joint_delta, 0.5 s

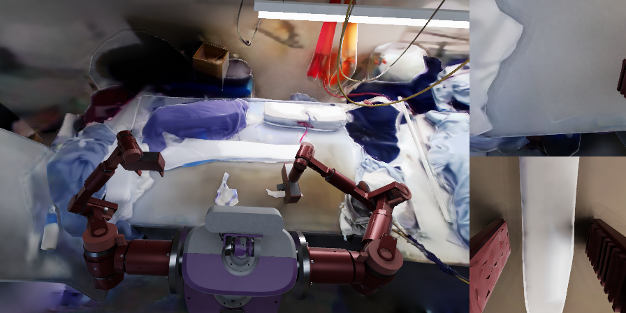R joints 161 -58 -152 -106 79 111 -30, 371 -229 16, 0 0 -100, 99 12 0, 45. L joints 38 56 -55 -116 -70 126 -60, 381 392 143, 2 -4 -100, 0 -100 4, 92. Camera -99 28 1179, 49 0 -87, 4 -100 3

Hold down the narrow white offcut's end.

R507473594501524604513518
